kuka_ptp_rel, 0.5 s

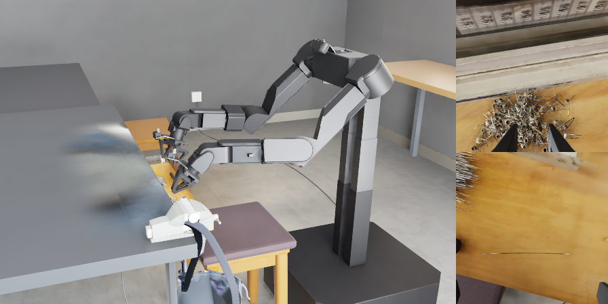R joints -46 9 7 -51 -12 14 75, 630 -231 43, 36 8 -93, 24 -97 1, 99. L joints 50 -2 -29 44 24 8 -47, 694 93 57, 66 -13 -74, -18 -98 1, 22. Camera 1087 1681 787, -33 -88 -34, -94 35 0

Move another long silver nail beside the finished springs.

R: PTP_REL {A1 -5.10, A2 -0.19, A3 1.15, A4 8.94, A5 -0.13, A6 1.48, A7 0.62}
L: PTP_REL {A1 -0.04, A2 -0.09, A3 0.41, A4 -0.14, A5 0.26, A6 -0.49, A7 0.05}
L: GRIP(22.8)
